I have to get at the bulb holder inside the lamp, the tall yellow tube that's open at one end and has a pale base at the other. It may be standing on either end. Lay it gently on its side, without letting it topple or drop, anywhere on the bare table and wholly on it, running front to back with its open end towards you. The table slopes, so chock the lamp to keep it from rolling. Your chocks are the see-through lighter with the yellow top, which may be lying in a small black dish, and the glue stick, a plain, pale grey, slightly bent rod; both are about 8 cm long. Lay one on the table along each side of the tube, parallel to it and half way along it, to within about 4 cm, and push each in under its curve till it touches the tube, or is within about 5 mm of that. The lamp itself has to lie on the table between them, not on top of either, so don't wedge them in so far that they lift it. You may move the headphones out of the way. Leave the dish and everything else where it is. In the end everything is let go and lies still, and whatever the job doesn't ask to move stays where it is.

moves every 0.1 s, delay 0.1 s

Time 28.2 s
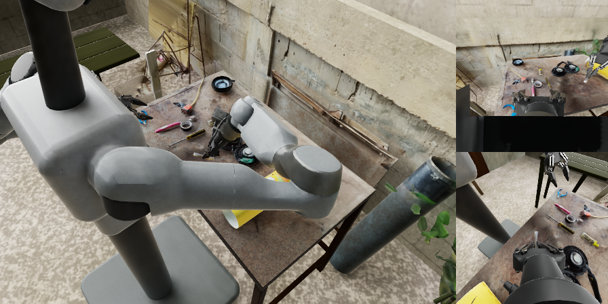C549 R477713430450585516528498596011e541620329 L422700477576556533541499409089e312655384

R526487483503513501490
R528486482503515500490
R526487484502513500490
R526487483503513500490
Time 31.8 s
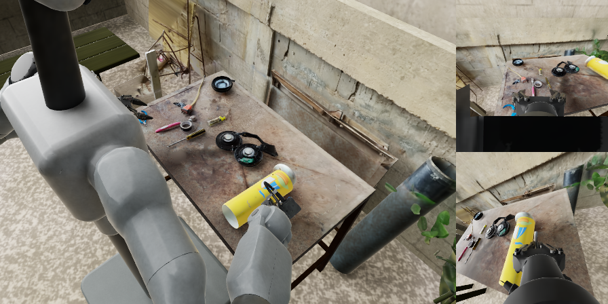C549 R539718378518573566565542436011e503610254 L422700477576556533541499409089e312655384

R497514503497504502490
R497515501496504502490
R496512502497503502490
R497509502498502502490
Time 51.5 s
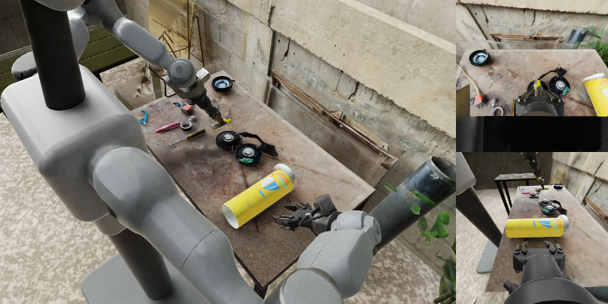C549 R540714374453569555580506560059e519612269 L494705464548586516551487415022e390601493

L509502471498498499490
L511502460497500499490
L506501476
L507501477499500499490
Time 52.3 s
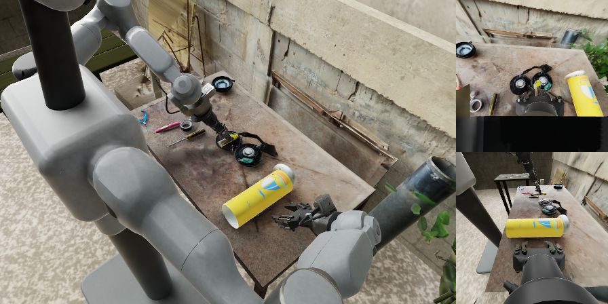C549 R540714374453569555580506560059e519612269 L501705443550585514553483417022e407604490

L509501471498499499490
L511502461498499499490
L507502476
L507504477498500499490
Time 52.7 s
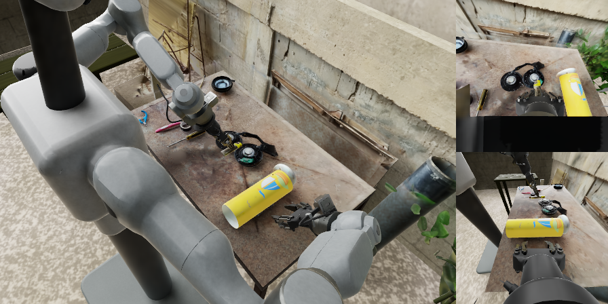C549 R540714374453569555580506560059e519612269 L505706431551585513554480418022e415607488

L510505473498498499490
L512506463498499499490
L512513467498499499490
L512521472
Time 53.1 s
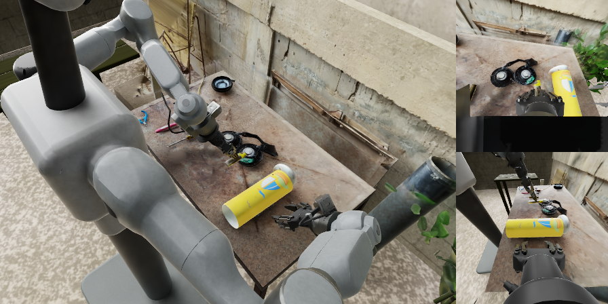C549 R540714374453569555580506560059e519612269 L509708420552584512555477420022e425611483

L511523476499499500490
L507515485
L506514491499499500490
L506515492
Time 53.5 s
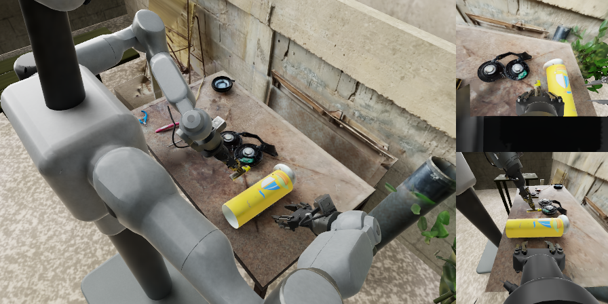C549 R540714374453569555580506560059e519612269 L512715412553584511556476421022e433617478

L505516491
L504513493499500499490e510502492
L504510495e509500493
L503508496
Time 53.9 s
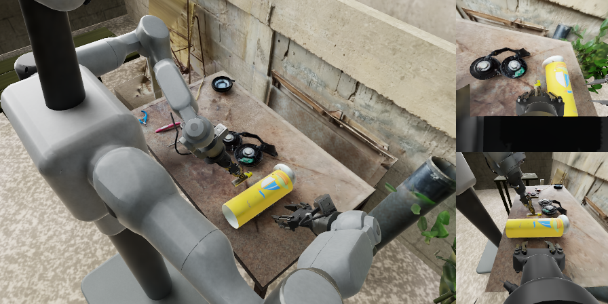C549 R540714374453569555580506560059e519612269 L514720409553584510556474421022e436620476

L504506496
L502507496
L502506497
L502506496
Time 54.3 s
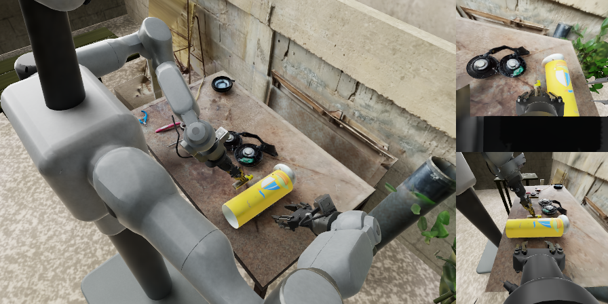C549 R540714374453569555580506560059e519612269 L515722408553584511556475421022e437620474

L503505496
L502504497
L502502499
hold
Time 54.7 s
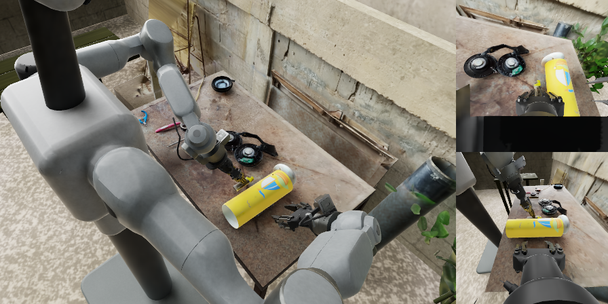C549 R540714374453569555580506560059e519612269 L515724407553584511556475421022e438622474

hold
hold
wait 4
L499502499500499500490
L498504499
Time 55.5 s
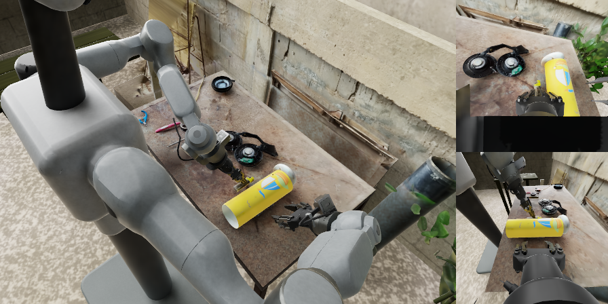C549 R540714374453569555580506560059e519612269 L516724407553584511556474421022e438622473

L497506499
L498504501
L498504501
L499504500
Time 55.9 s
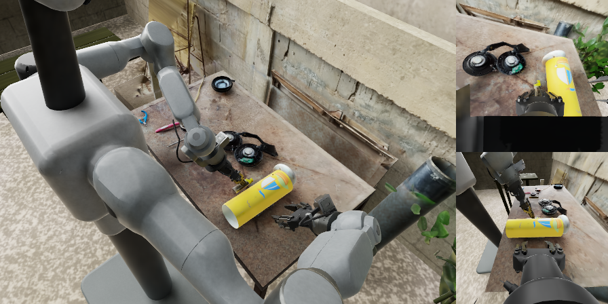C549 R540714374453569555580506560059e519612269 L515726407553584511557474422022e439623473

L498506500e504497497
L499504500e504495497
L498503501500499500490
L499503501
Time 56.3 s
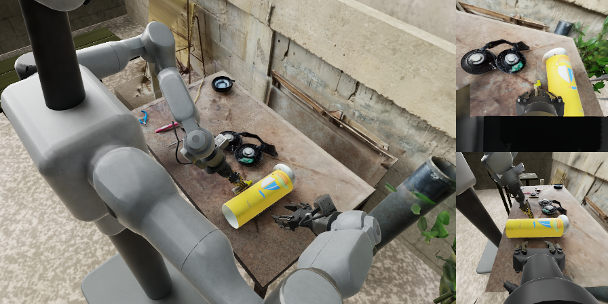C549 R540714374453569555580506560059e519612269 L514728406553584511557474422022e440623472

L498505500
L498505500
L499505500
L500503500500500500515
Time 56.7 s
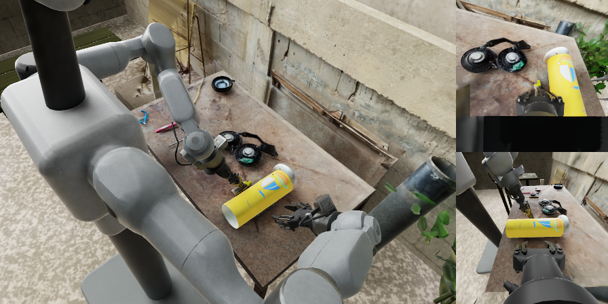C549 R540714374453569555580506560059e519612269 L514729406553584511557474422022e439623472

L500501500500500500515
L500500500500500500513
hold
hold
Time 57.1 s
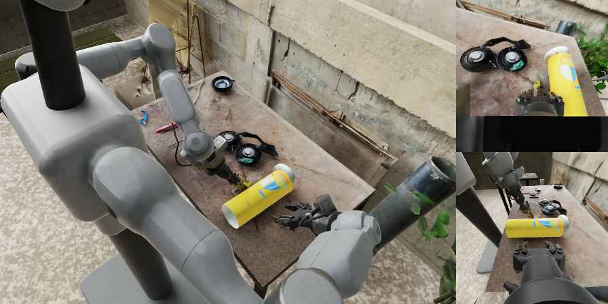C549 R540714374453569555580506560059e519612269 L513730406553584511557474422035e440624472

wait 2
L500497500501502499500
L500495501501505499500
L499494501501506499500
L499495503501504499500
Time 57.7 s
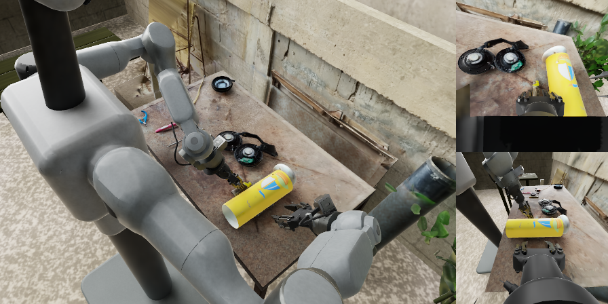C549 R540714374453569555580506560059e519612269 L514729406555583509554474420035e439623472

L498496502501504499500
L498495503501506499500
L498494504501507498500
L499496504501504499500
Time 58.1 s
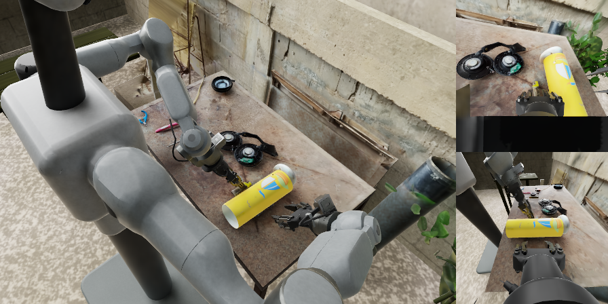C549 R540714374453569555580506560059e519612269 L513727406557582506547474416035e438620474

L497498502502509498500
L497498502502516497500
L495499506503518496500
L496499507504518496500
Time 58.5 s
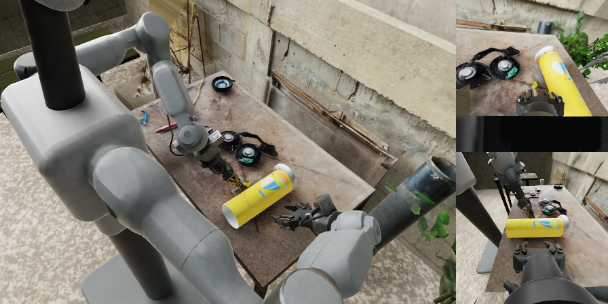C549 R540714374453569555580506560059e519612269 L513726406561579498530474408035e435616477

L495500505503518496500
L496500506503518496500
L495501507504518496500
L495501507504518496500e486493509
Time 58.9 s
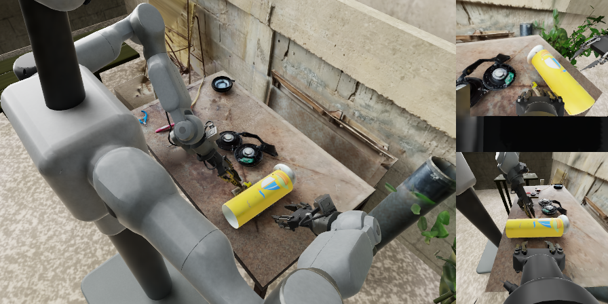C549 R540714374453569555580506560059e519612269 L511726407563576484502477403035e431610480

L496501509503517496500e485495509
L497501509503517496500
L497501508504518496500
L497501509504517496500
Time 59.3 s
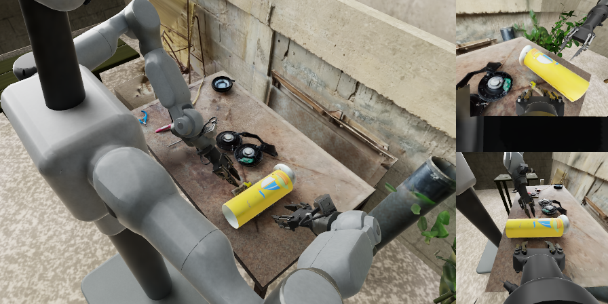C549 R540714374453569555580506560059e519612269 L509726408562572469474482405035e427607482

L497501509503517496500
L497501509503518496500
L499501510504517496500e496496502
L500501509504517495500e497498501
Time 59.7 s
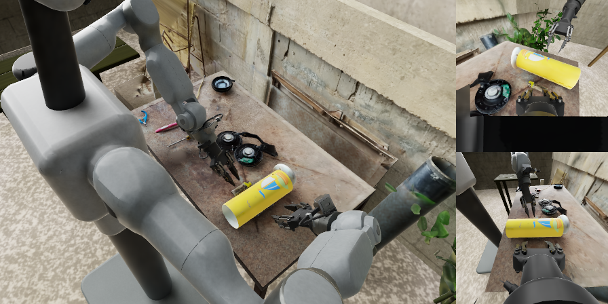C549 R540714374453569555580506560059e519612269 L507726409556570456448488415035e426603482

L499502507503517495500
L499504507503517496500
L501505506503513497500
L503505505503509497500
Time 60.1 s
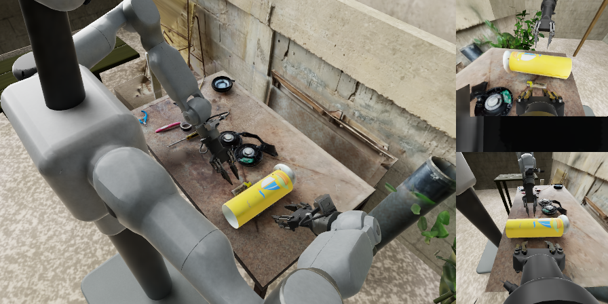C549 R540714374453569555580506560059e519612269 L506727410548569445429494430035e427602482

L501506503502508498500
L500505502501506499500e498508502
L501505502501504499500e496510503
L501504501500503499500
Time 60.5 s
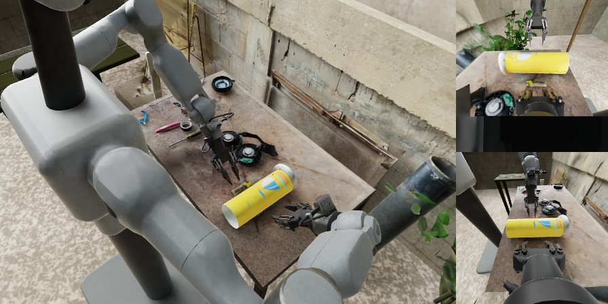C549 R540714374453569555580506560059e519612269 L506729411543569442421498439035e428604481

L501504502
L501503502
L501503500
L500503500
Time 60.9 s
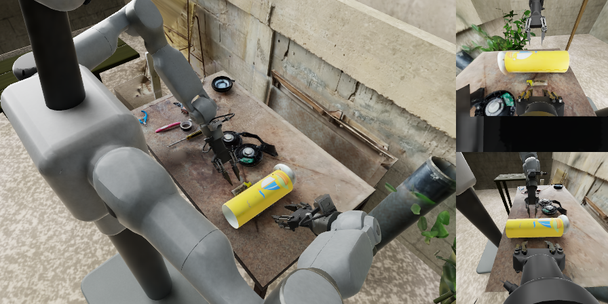C549 R540714374453569555580506560059e519612269 L506731411542569441420499440035e428606482

L500503500e496508503
L500503501e495508503
L500503501
L500504502
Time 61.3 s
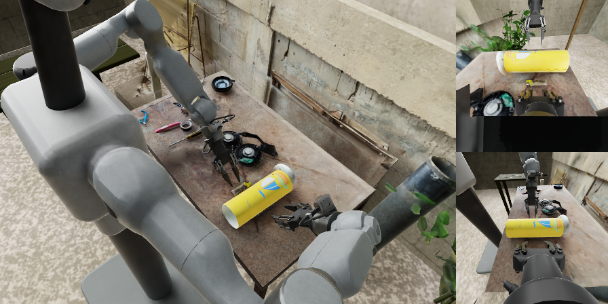C549 R540714374453569555580506560059e519612269 L507731411542569441419499441035e427608482

L500500500
L500500500
hold
hold
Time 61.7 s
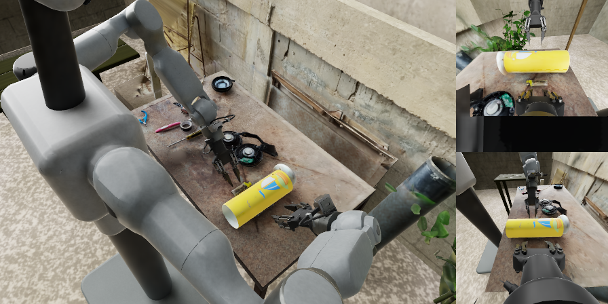C549 R540714374453569555580506560059e519612269 L507731411543569441420499441035e427608482

hold
L502500496
L504499492
L507499487
L509499484
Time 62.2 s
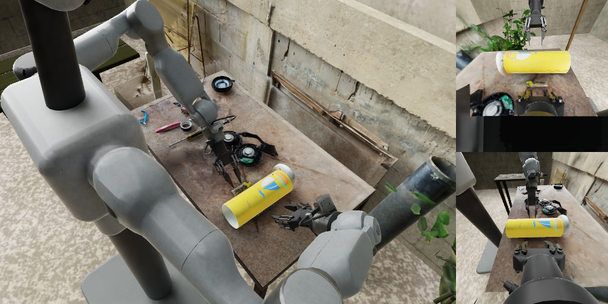C549 R540714374453569555580506560059e519612269 L508731409542569442420499440035e428608481

L512499483
L513499485e505512497
L512499487e502513498
L511499487
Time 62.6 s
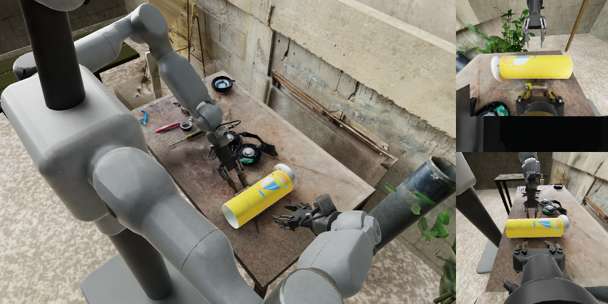C549 R540714374453569555580506560059e519612269 L512731403542569441420498441035e432610479

L509500491
L508499491
L505500496
L503499498e498505501
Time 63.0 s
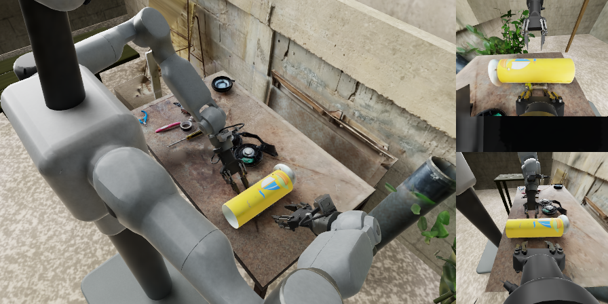C549 R540714374453569555580506560059e519612269 L515731399542569441420498441035e433612479

L493482511500500499507
L484464522500500499507
L482453529500499499512
L481451524500500500509
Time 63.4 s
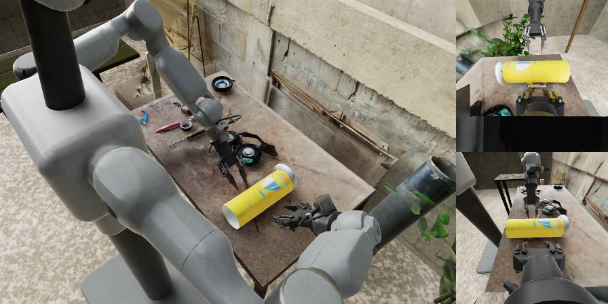C549 R540714374453569555580506560059e519612269 L511722405543569442420499440042e427607482

L488471513500500500506
L497489503
L498500498
hold
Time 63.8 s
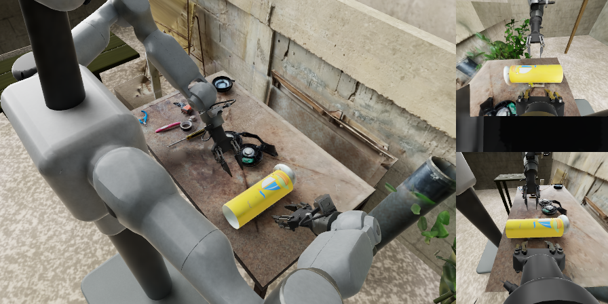C549 R540714374453569555580506560059e519612269 L507713409543569442420499440050e419599485

hold
hold
hold
hold
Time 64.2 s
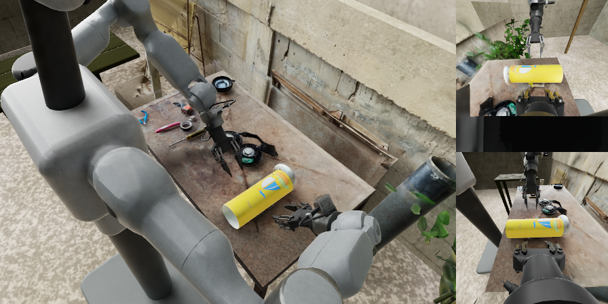C549 R540714374453569555580506560059e519612269 L507713409543569442420499440050e419599485

hold
hold
hold
hold
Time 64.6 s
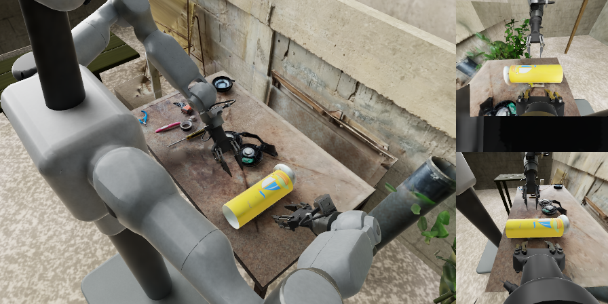C549 R540714374453569555580506560059e519612269 L507713409543569442420499440050e419599485

hold
hold
hold
hold
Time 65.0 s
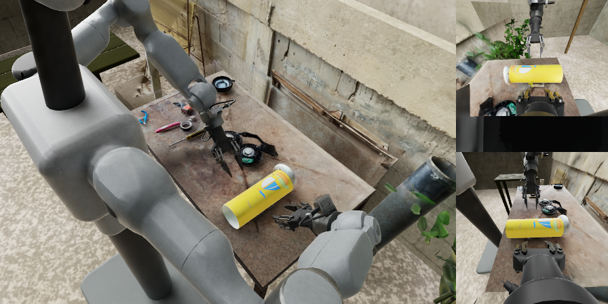C549 R540714374453569555580506560059e519612269 L507713409543569442420499440050e419599485

done
